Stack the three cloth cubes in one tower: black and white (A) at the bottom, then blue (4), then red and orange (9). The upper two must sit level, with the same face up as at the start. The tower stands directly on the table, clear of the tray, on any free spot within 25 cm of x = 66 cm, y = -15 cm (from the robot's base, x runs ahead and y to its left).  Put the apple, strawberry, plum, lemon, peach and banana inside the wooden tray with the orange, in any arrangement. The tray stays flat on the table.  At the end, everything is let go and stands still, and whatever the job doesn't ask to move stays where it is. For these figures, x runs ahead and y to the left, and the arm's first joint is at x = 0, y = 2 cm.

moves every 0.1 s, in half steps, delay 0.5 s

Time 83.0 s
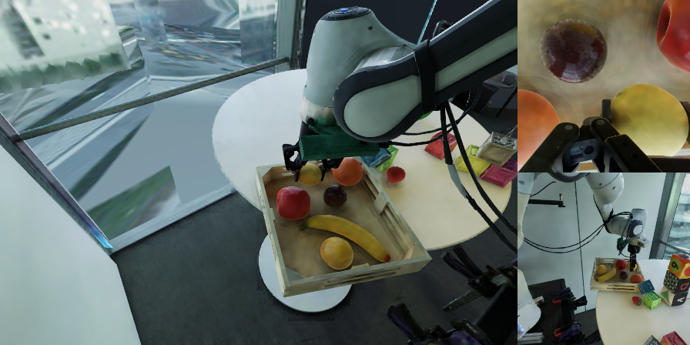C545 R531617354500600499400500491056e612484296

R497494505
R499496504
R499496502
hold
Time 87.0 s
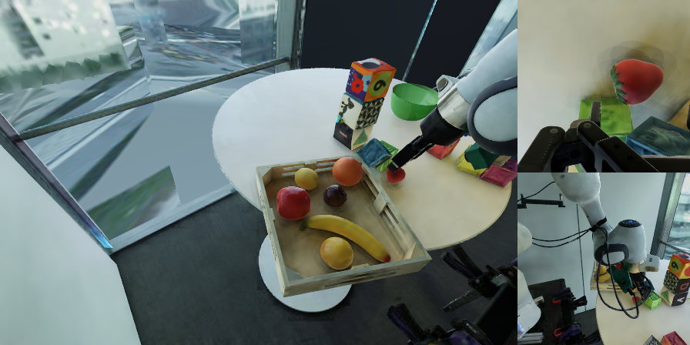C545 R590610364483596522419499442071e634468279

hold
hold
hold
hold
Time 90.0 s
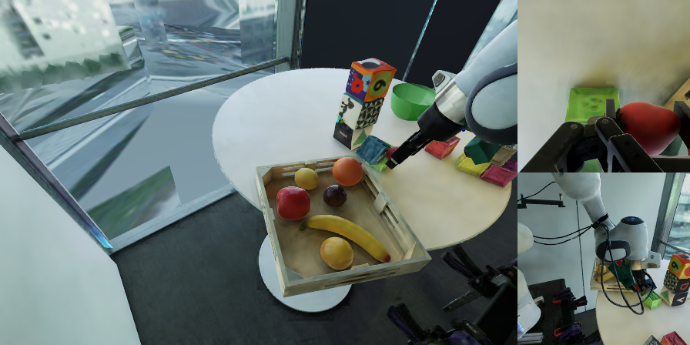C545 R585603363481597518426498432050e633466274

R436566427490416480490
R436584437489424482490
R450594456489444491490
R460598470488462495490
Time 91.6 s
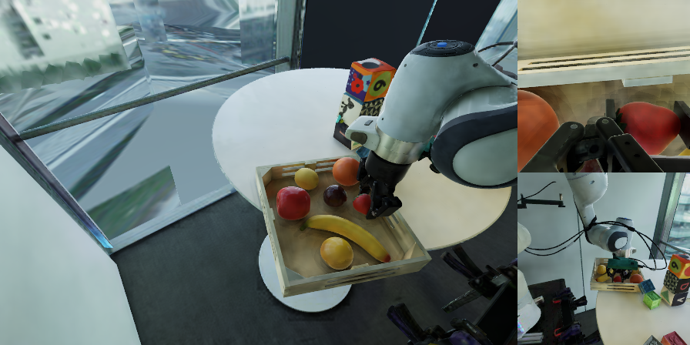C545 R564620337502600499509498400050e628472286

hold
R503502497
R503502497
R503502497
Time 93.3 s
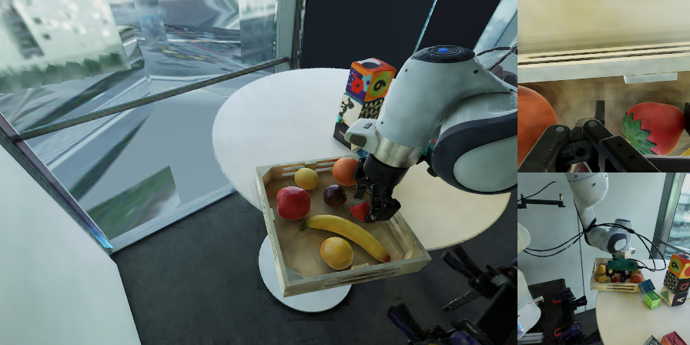C545 R563621336500600500510500400065e628473287

R527344484500498494500
R537332477502496491500
R544332471503496489500
R545354469505496488522
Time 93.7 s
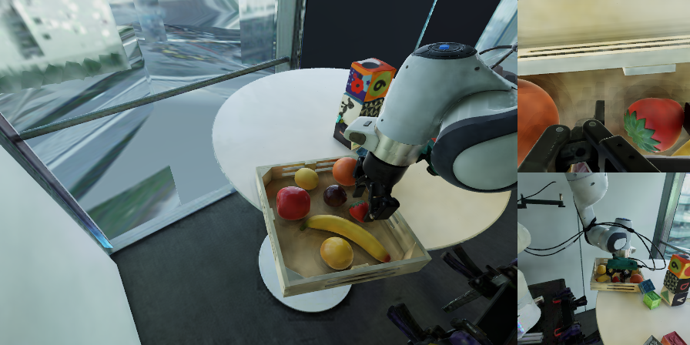C545 R561618337497600499509500400065e628471283

R539374468504496491522
R530424473502496493518
R522466475499496496509
R517492479497496497500
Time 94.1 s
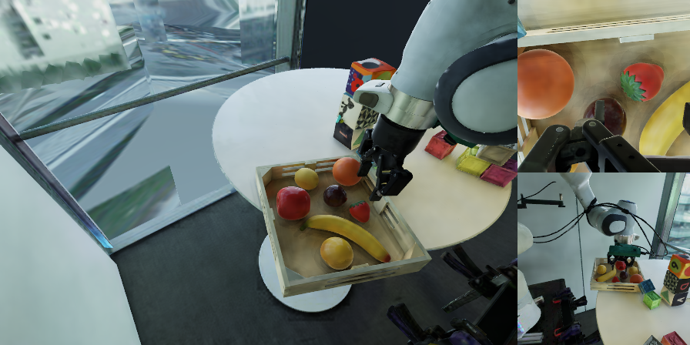C545 R560597337496600498508498400065e626465265

R511504480493496498500
R508502483494496500500
R504498486494496500500
R502496487494496500500
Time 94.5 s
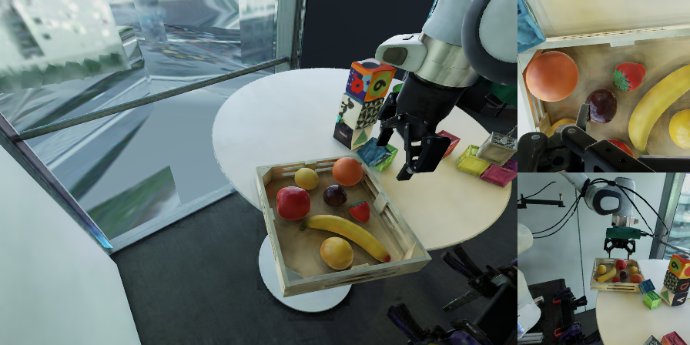C545 R564582335499600503508503400087e622462246

R502496487494496502500
R501496487
R502494491
R503494495
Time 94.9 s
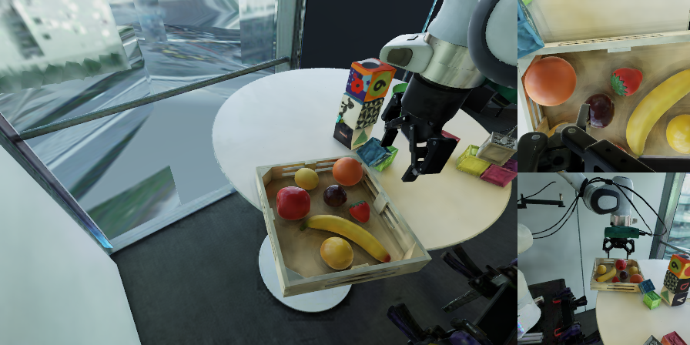C545 R565583334500600502508502400087e622462244

R501494498
hold
hold
hold
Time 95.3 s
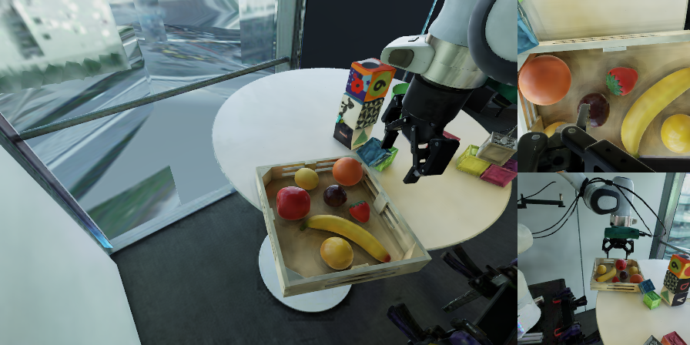C545 R565583333499600500510500401087e622462243

hold
hold
hold
hold
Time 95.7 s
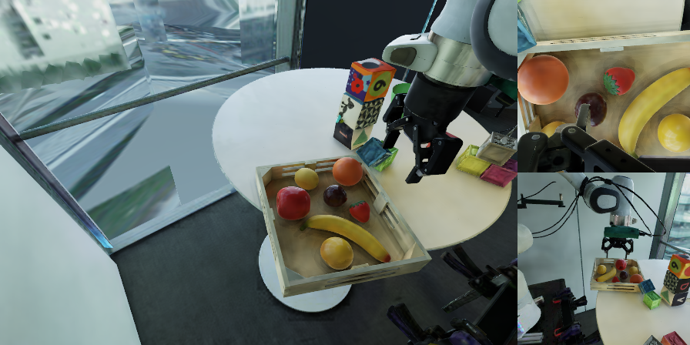C545 R566582332500600500510500401087e622462242

hold
hold
hold
hold
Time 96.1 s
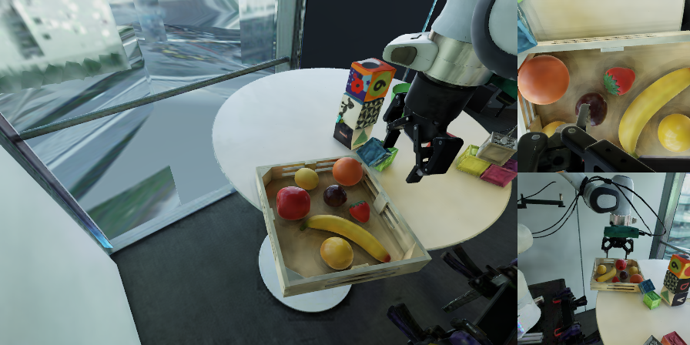C545 R566582332500600500510500401087e622462242

hold
hold
hold
hold
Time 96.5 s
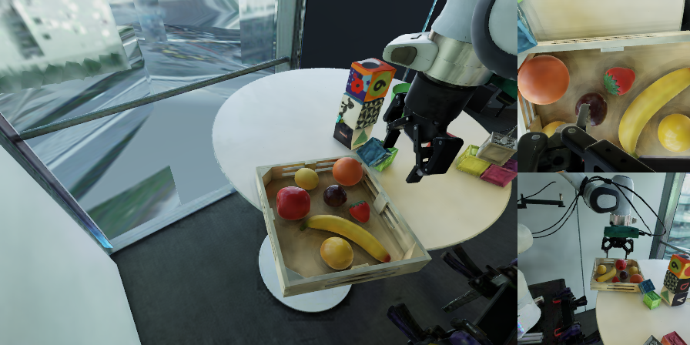C545 R566582332500600500510500401087e622462242

hold
hold
hold
hold
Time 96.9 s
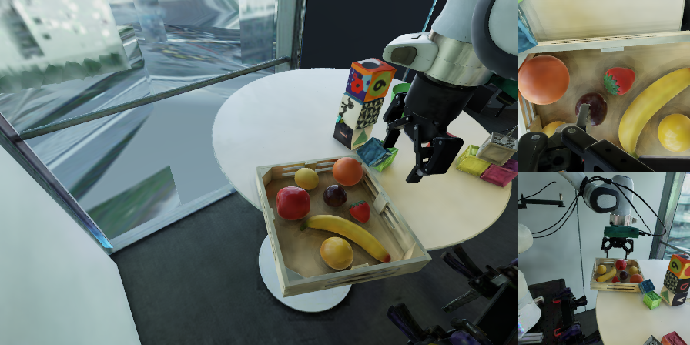C545 R566582332500600500510500401087e622462242

done
